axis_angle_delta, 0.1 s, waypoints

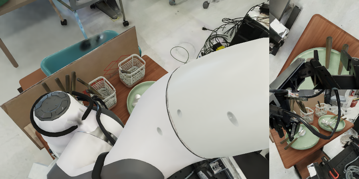R 477 261 117, -4 7 -100, 82 57 0, 46. Camera 236 252 822, 42 -35 -84, -64 -77 0

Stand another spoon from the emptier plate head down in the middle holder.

position: 0.6 0.6 -0.2; rotation: 0.42 0.45 -0.79 0.4; gripper: 4.6
